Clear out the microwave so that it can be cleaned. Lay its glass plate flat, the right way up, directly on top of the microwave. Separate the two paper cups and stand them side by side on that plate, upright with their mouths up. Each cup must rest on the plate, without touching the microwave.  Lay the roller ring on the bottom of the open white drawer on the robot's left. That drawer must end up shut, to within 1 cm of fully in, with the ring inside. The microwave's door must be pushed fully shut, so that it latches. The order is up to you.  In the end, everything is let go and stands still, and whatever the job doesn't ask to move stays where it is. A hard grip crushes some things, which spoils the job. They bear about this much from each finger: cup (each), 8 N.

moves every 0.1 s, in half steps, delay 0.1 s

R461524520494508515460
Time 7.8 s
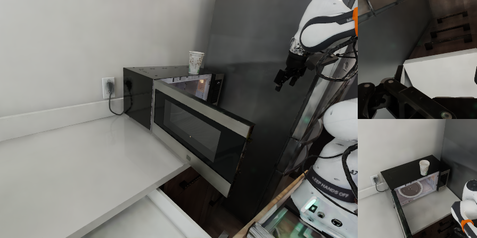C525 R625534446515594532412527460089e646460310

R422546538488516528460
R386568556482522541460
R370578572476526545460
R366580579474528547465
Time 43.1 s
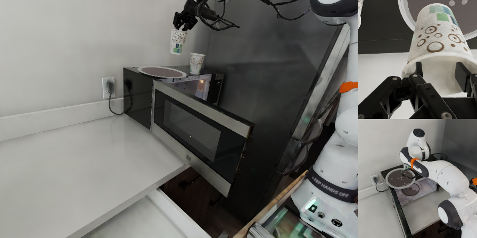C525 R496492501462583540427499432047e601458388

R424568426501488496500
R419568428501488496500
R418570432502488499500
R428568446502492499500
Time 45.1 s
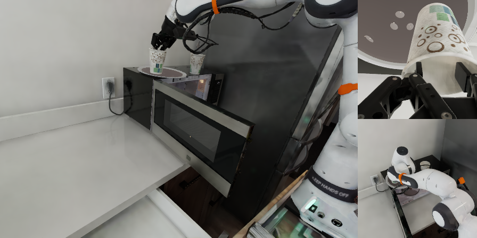C525 R474515482459584535436500423047e595460387

R506504495
R503504497
R502504499
R501504498
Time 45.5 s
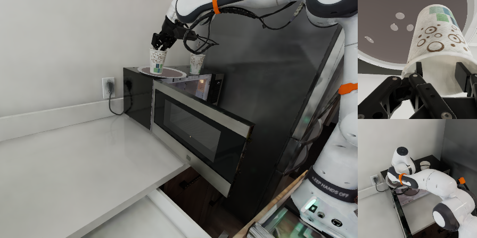C525 R474515482459584535436501423047e595460386

R501504498
R500504500
R500504500
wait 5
R500504500498500499488
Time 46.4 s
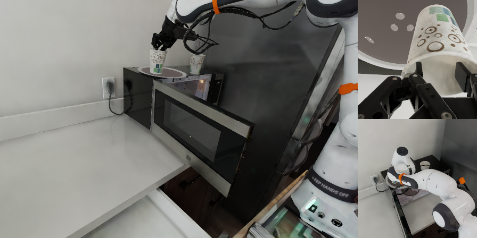C525 R474515482459584535436501423047e595460386

R500504500498500499488
R500502500498500499490
R495490503
R495490503
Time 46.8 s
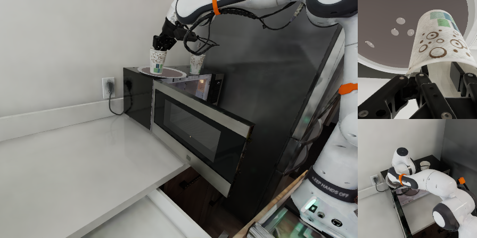C525 R475517481460585534436501423035e595460386

R495490503
R495490503
R495490503
R495490503
R496492501
R496496501
R496500501
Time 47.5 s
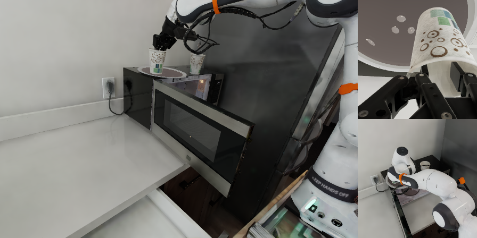C525 R475515482460585534436501423035e595460386

R496502499
R496502499
hold
hold
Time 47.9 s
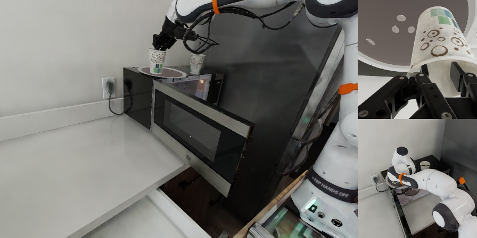C525 R474515482460585534436500423035e595460387

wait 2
R499474498
R499448498
R516436511500502500500
R534432525500504500500
R564454546500510500500
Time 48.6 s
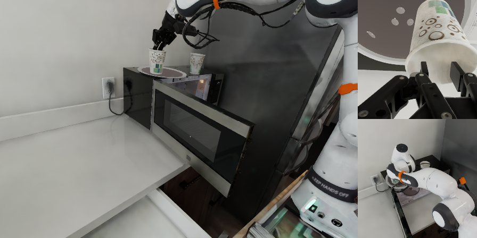C525 R474509482459585534435500424035e595460387

R586474561501512498500
R602490570501514498500
R608498571501516496500
R611502568501514496500
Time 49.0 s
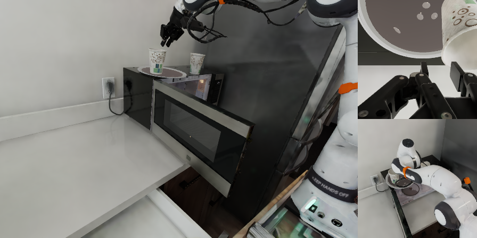C525 R484505492461584537430499429035e598459388

R613502562501514496500
R614502559501514496500
R614500559501514498500
R614500559501514498500
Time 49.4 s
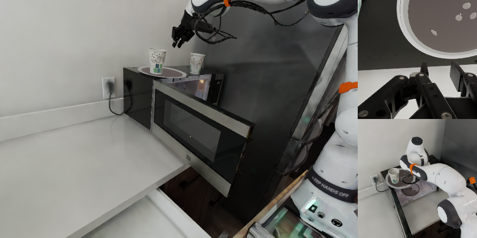C525 R499505505465585540423499436035e601459390

R612502558502514499500
R612502560503514497500
R610502559503514497500
R607500561502514499500
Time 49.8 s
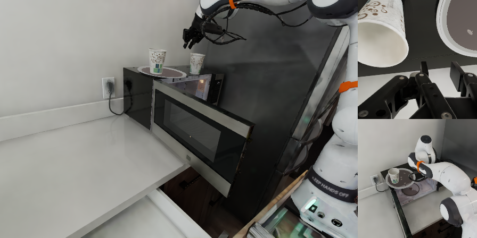C525 R514505516470585543418499443035e604459391

R607500561502514499500
R577498542502508499500
R546498522
R518498503
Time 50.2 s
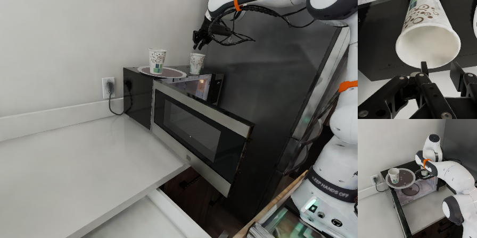C525 R528505525474585546413500450035e607459393

R505498497
R506498495
R505498497
R505498497
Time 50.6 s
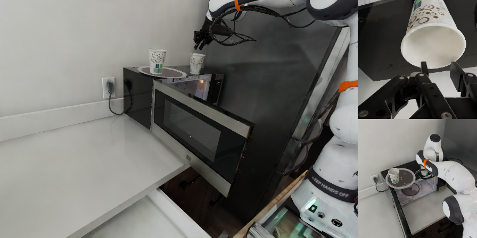C525 R528505525474585546413500450035e607459393

R507498498
R505498497
R505500497
R503502497
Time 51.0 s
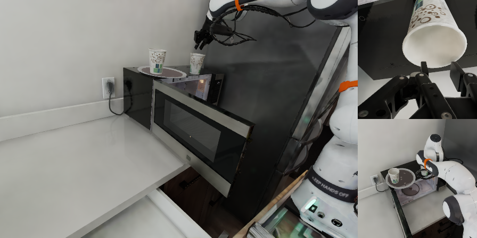C525 R529505525474585546414501449035e607458393

hold
hold
hold
hold
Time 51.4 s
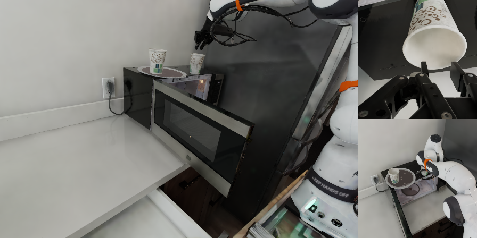C525 R529505525474585546414501449035e608458392

hold
R503514503500502500516
R508530507500502500516
R508542509500502500514
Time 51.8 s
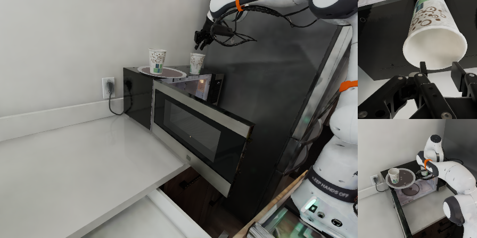C525 R530506525474585546414501449042e608458392

R504546507
R500542506
R496538507
R496526507
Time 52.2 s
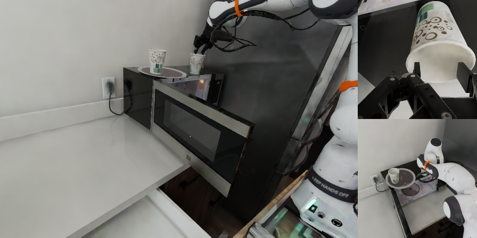C525 R531512525474585546413501450051e608458392

R495522509
R495520511
R495524511
R495528509
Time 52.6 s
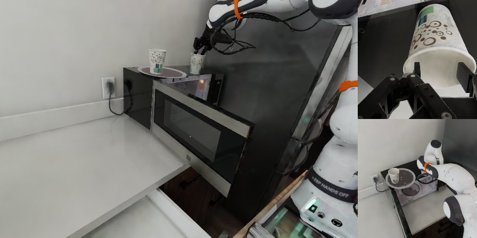C525 R531514525474584547413501450051e608458392

R495534509
R495538509
R495538509
R496536507
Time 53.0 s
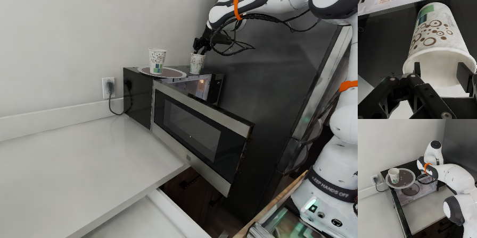C525 R530514526473584548413501450051e608458392

R498536508
R498534508
R498532508
R498530508
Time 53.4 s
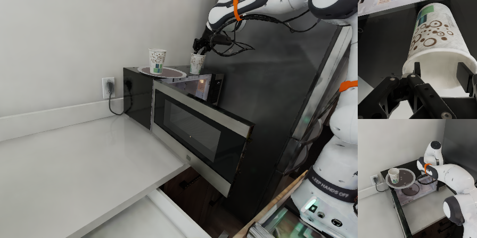C525 R530515526473584548414501450051e608458392

R498528506
R498524506
R499522504
R499520504
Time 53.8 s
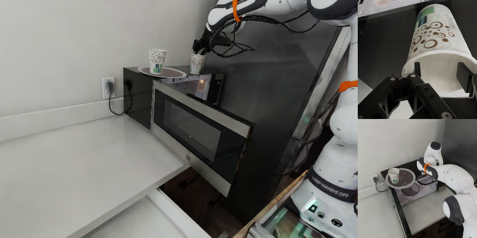C525 R530516526473584548414501450051e607458393

R499518504
R499516504
R499516504
R499514504
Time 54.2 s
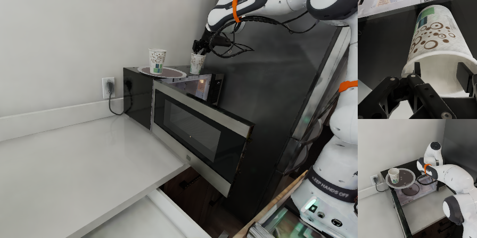C525 R530517526473584548414501450050e607458393

R499514504
R499512504
R501512504
R501512504
R499512504
R499512504
R499512504
R499512504
R499512504
R504500501
R507488498
R507458496
R507428496
R507430496
R505436497
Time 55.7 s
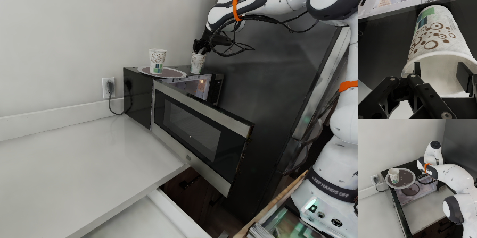C525 R530515526474585547413501450050e607458393

R503454497
R503466497
R503470497
R503470497
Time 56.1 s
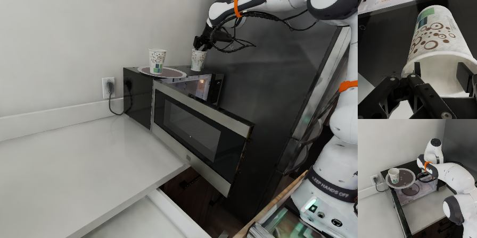C525 R530512526474585547413501450050e607458393

R503472497
R503480497
R501488496
hold
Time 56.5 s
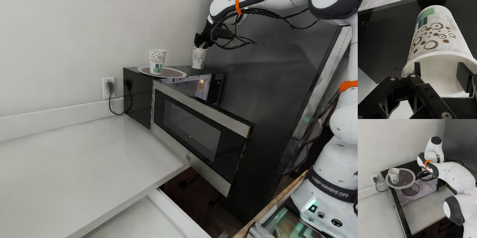C525 R531508526474585547413501450050e608458392

hold
R498504499
R498504499
R500504500
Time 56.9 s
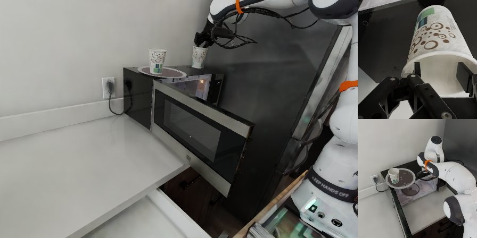C525 R531508526474585547413501450050e608458392

R500504500
R500504500
R500504500
hold
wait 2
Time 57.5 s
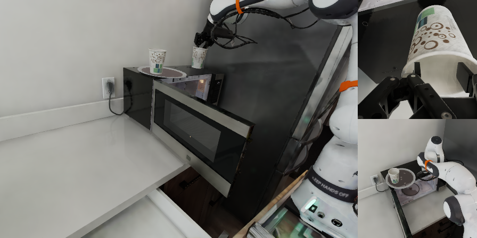C525 R531508526474585546413501450050e608458392

hold
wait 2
R466500482500496500500
R435500460500490500500
R407500441500486500500
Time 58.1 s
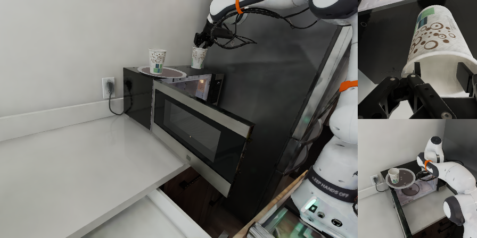C525 R529508524473585546414500449050e608458392

R395500432500482500500
R396500430501484498500
R399500433501484498500
R402502436502484499500
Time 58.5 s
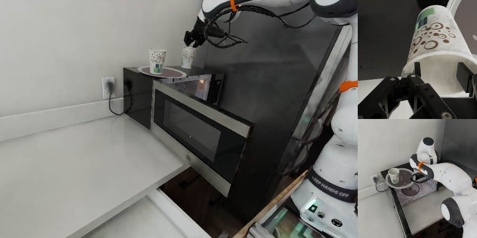C525 R513508514468585542419499441050e605458390

R403502438503486497500
R420512452503488497500
R437520467503492497500
R465528490505498497500
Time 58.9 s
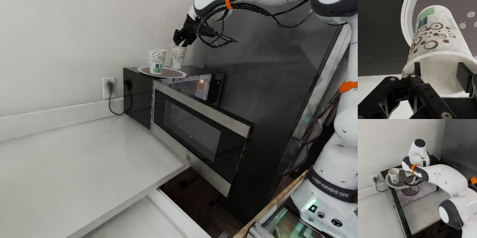C525 R499509502464585538425498433050e602458389

R484532506505500497500
R495528515507502498500
R498524514507504498500
R500514513507504498500
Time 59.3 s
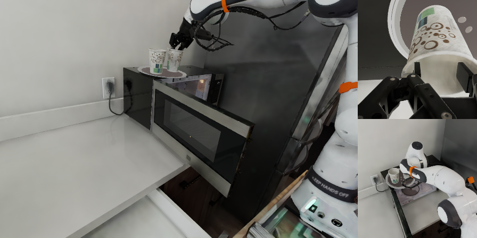C525 R495513501463585537427498432050e601459389

R501506511507504498500
R503504511505504497500
R503504511505504497500
R503504511505504497500
R503504511505504497500
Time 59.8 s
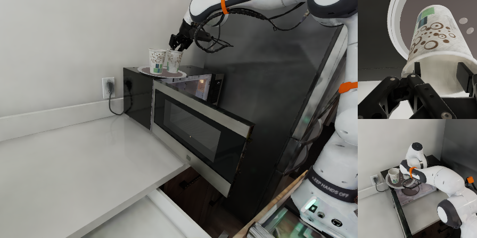C525 R495514501463585537427498432050e601459389

R502504509505504497500
R500502506
R499502504
hold
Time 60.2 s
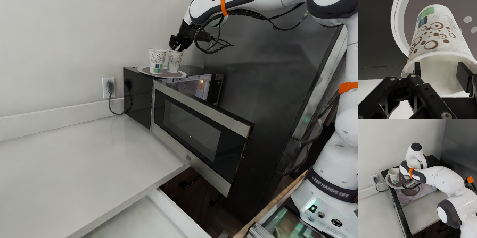C525 R495515502464585539426500433050e600459390

hold
R499502502500500500467
R500502500500500500467
R500502500500500500470
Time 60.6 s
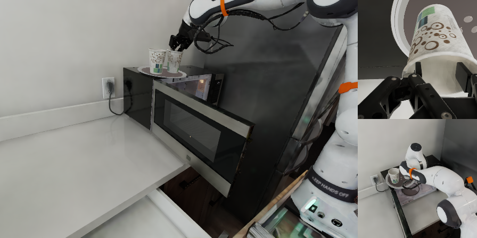C525 R495515502465585540425500433043e600459390

R500498500500500500480
R499494498500498500491
R500500500500500500500
hold
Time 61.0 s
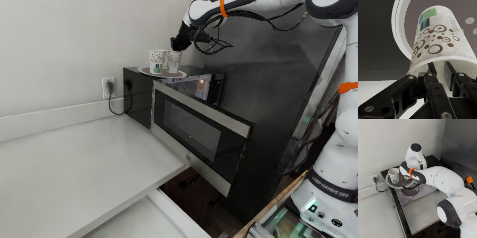C525 R495516502465585540425500433018e600459390

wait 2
R498474501
R496448501
R509430490497502503500
R526424476493506504500
R565446448485514508500
R596468422480520513500
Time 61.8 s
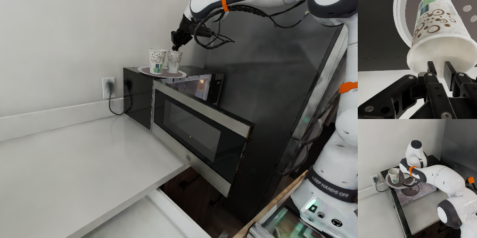C525 R496507503464584541424500435018e601458388

R622494403474526517500
R637512388473530519500
R632534393472536523500
R621554400472542525500
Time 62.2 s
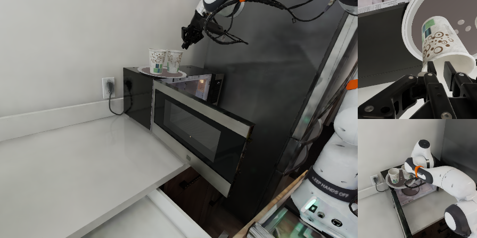C525 R510505494463585538417488446018e610451378

R595578419472548525500
R572594440472550525500
R547606460474552526500
R530610477474552524500
